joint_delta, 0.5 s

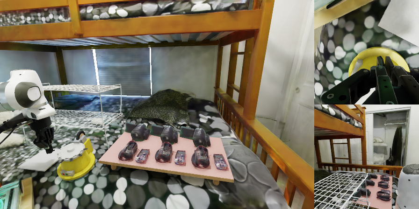R joints 51 -9 6 -167 -9 160 89, 190 290 126, 5 -1 -100, 41 91 1, 8. Camera 217 -471 509, 57 77 -30, 80 -60 -2

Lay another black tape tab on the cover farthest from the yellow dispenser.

R518480485493523485472492
